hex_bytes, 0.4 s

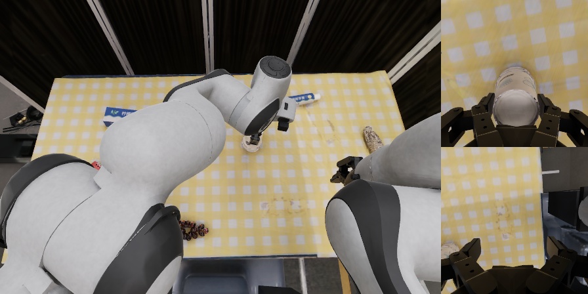R 258 544 88, -1 100 -4, -7 -4 -100, 85. L 119 754 350, 0 100 -1, -21 -1 -98, 56. Camera 853, 0 93 37, 100 0 0

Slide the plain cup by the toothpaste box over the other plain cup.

8008008008008008000068018018A580080080057A
